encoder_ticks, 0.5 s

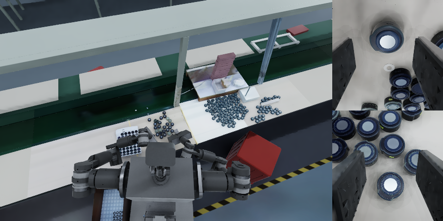R joints 126 -91 18 106 3 -91 -128, 395 -85 58, 59 27 -77, 42 -91 0, 37. L joints -118 -100 162 -105 -20 108 153, 329 62 44, 14 -21 -97, 82 57 0, 42. Camera -134 -15 1278, 52 0 -86, 2 -100 1
3477,1015,2258,3249,2084,1014,590,37,708,907,3895,853,1823,3276,3787,42

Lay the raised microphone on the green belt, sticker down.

3476,1015,2258,3249,2084,1014,590,36,722,911,3903,897,1841,3233,3799,43
